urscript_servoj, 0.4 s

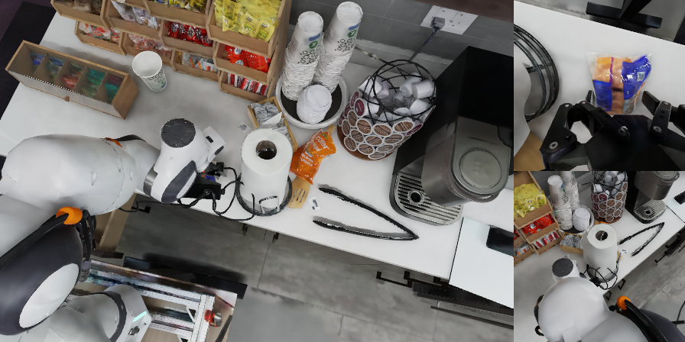R joints -17 14 1 -150 1 164 -27, 416 -119 207, 0 0 -100, -17 99 0, 88. Camera 199 -334 1177, 27 6 -96, 23 -97 0
servoj([-0.2908, 0.2381, 0.0125, -2.6094, 0.0142, 2.8672, -0.4679])
rq_move(0)

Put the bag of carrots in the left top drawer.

servoj([-0.2918, 0.2517, 0.0126, -2.6020, 0.0150, 2.8734, -0.4688])
